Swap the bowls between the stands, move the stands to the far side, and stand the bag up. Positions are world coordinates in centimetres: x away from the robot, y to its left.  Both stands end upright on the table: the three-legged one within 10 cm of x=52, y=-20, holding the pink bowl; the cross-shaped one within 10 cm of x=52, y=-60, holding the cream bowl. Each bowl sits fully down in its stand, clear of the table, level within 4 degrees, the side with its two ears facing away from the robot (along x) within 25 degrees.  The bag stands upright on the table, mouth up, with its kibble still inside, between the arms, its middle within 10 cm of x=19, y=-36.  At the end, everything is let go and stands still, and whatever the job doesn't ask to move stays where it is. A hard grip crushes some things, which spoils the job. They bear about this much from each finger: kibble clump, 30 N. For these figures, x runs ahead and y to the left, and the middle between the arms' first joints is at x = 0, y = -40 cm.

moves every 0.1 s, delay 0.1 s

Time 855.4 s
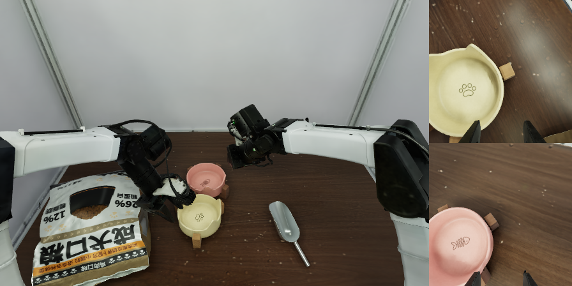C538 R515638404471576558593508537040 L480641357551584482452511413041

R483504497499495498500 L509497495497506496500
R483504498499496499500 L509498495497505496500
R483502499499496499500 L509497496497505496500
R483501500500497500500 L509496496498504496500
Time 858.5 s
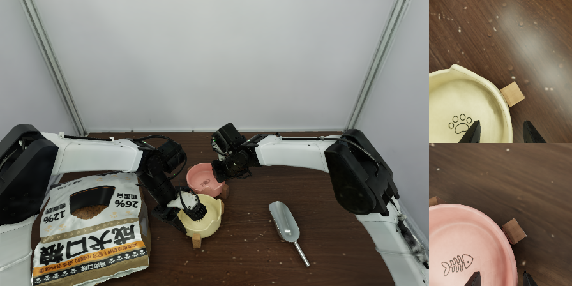C538 R505658407471579554591505542040 L488652356552582475443512419041

R499504512502501503500 L497519494498498502500
R499501512502501503500 L496517495498498502500
R500498511502501503500 L496515495498498503500
R501496510502501503500 L496513496498498503500
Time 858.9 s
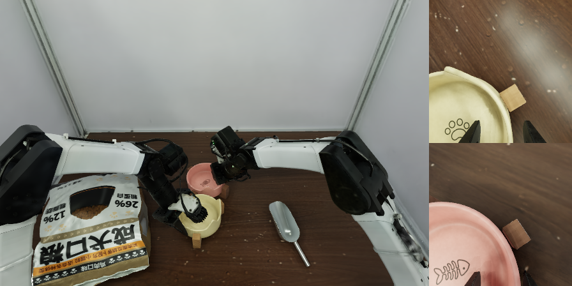C538 R504660408471579553591505542040 L489654355552582475443512419041

R501495509502501503500 L495513496498498503500
R501495509502501503500 L495512496498498503500
R502495509502501503500 L495512497498498503500
R501496508502501503500 L495511497498498503500
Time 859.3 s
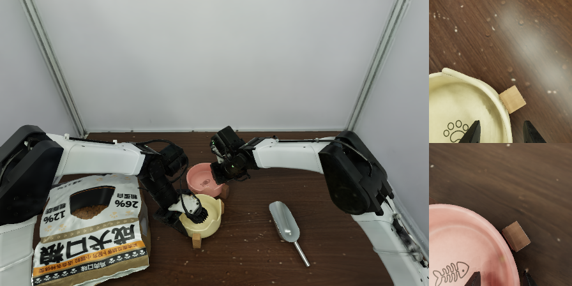C538 R504659409470578554591506541040 L488655355551582475443511419041

R501497505 L496509498499498502500
R499498502 L497505499
R499500498
R499501497 L500499502
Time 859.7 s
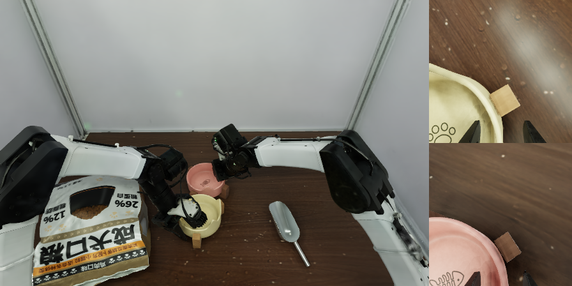C538 R504658411469577556591507541040 L488658354551582474444508418041

R500501497 L500498502
R501502497 L499498502
R502502498 L499498501
R502502498 L500498501
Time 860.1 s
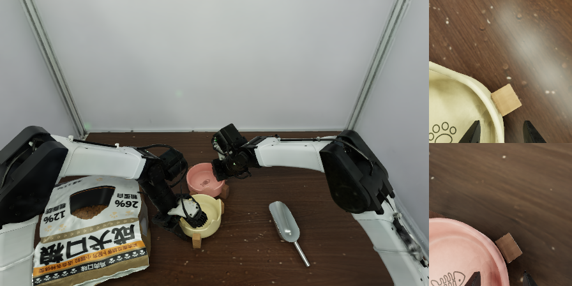C538 R504658411469577556591507541040 L488658354550582475444509417041

R502502498 L500498501
R502502498 L500498500
R502501498 L500498500
L500497500
